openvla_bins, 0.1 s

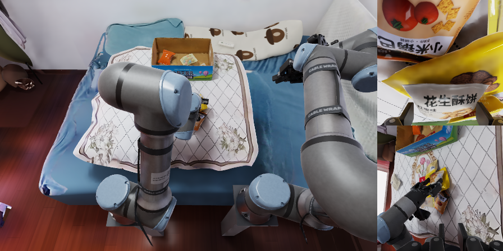R 335 -176 811, -63 20 75, 76 33 56, 20. L 33 -136 1126, 8 -15 98, -99 -12 6, 77. Camera 931, -2 -53 -85

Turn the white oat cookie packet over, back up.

128 128 128 128 128 128 59 128 128 129 128 128 128 225
